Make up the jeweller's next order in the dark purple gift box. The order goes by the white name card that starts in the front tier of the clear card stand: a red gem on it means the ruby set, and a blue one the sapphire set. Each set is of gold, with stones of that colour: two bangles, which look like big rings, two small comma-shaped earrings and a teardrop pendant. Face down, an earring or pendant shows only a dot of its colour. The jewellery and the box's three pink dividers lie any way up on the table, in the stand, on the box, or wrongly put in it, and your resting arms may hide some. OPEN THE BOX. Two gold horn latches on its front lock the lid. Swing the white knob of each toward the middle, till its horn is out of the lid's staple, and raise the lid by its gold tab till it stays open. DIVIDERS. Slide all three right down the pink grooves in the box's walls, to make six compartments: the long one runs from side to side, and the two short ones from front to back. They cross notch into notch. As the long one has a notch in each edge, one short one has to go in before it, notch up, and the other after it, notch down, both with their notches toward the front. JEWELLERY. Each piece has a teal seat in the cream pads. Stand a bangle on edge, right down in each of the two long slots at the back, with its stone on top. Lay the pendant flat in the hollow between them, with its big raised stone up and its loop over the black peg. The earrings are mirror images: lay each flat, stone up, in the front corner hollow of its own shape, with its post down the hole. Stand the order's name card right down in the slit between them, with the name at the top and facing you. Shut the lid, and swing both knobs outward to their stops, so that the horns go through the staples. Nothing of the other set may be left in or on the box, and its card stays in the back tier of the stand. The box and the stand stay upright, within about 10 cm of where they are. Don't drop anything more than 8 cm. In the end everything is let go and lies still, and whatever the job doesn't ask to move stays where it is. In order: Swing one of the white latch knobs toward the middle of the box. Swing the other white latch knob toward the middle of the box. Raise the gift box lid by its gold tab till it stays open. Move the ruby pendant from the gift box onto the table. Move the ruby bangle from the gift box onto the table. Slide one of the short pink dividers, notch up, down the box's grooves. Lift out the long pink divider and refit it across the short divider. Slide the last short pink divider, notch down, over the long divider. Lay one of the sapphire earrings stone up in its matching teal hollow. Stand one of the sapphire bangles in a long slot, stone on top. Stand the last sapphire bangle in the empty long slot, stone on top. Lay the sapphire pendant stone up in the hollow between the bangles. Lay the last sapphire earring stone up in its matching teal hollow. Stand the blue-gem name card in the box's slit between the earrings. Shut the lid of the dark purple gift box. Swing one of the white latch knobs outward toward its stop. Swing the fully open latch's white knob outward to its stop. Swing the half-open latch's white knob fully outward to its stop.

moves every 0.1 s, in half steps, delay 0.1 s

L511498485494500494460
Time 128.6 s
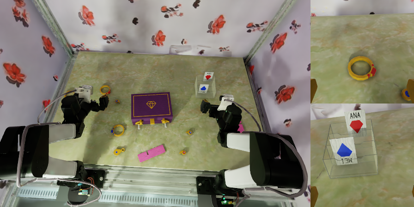C562 R583680353501543590599511494101 L428675361520532593598496480101

L522494470485502489460
L547486431469500480460
L565476397456498473468
L579482366442494474479
L576506350428488477495
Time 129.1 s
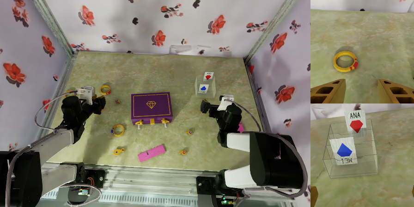C562 R583680353501543590599511494101 L436669352526539588596485478033

L569520345423480487500
L561516343428474497500
L558522358439468510500
L553528376449462522500
L558548418464456533500
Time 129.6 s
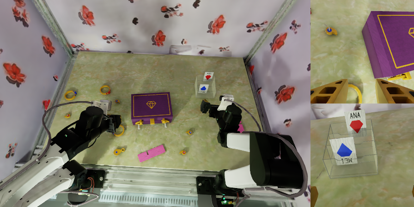C562 R583680353501543590599511494101 L460668324532566568594472483030

L567562455479454538500
L573568483499456538500
L582556494514462533500
L569522505523470518500
L551504510525476512500
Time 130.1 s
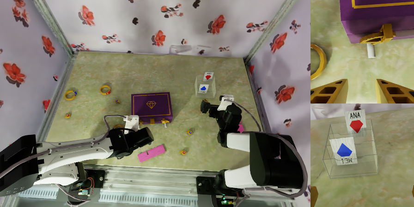C562 R583680353501543590599511494101 L481685312504581559600497498030

L513488515521482507500
L495484514514486505500
L485484511511492507500
L486486507509494507500
L486486505507496508500
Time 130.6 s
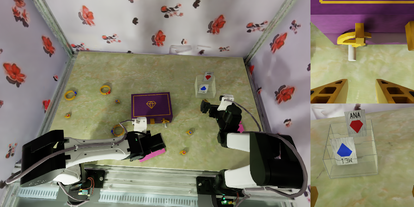C562 R583680353501543590599511494101 L486686313499576565600497506030

L488488505505498508500
L490490503505498508500
L492492503502500506500
L494496500
L496500498
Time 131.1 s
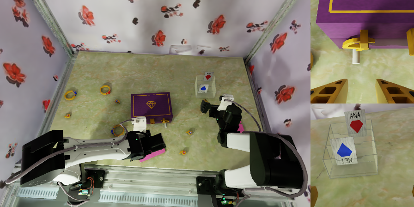C562 R583680353501543590599511494101 L485685314496574567600499507030

hold
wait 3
L500504506
L497510512500498498500
L494526526
L495540536
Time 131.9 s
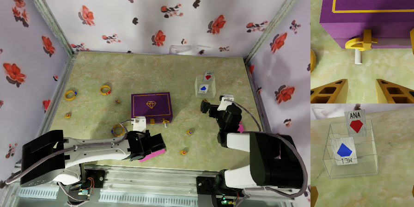C562 R583680353501543590599511494101 L484685314495574567600501507030

L489554543
L491562541
L496552532
L504540524500504494500
L507526514499504492500
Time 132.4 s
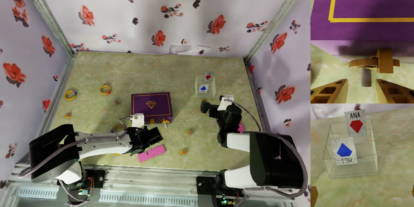C562 R583680353501543590599511494101 L481692321491573567599503510030

L507520508497504492500
L518520505498504494500
L532522504496502496500
L550520502496504496500
L568508503497504492500
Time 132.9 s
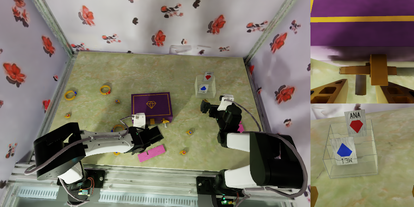C562 R583680353501543590599511494101 L484694323492573568600503508030

L564502500497502492500
L566496499499502488500
L550496498499500486500
L526500498499500490500
L524502498499500488500
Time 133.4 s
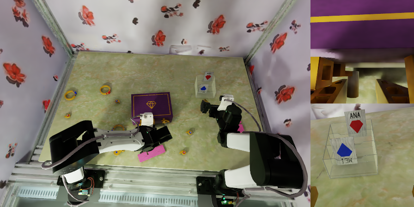C562 R583680353501543590599511494101 L491694323491573567600505508030

L524502498499502488500
L525492490499502488500
L525480480499502488500
L526462466499502490500
L527446456499502488500
L546448467499500486500
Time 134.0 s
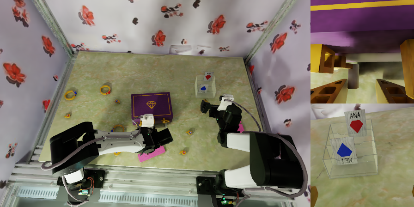C562 R583680353501543590599511494101 L491694321490573567600507507030

L565452479499500484500
L596468497497498488500
L604496503496496500500
L582526504493496509500
L548538503493496513500
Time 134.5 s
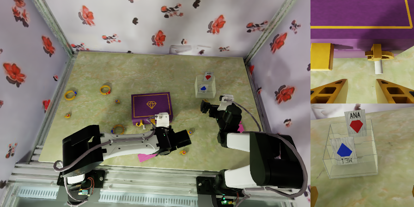C562 R583680353501543590599511494101 L513684319500572569600494506030

L501546518493496513500
L484554535495496508500
L478554536494496506500
L481554537494498506500
L486546523494500504500
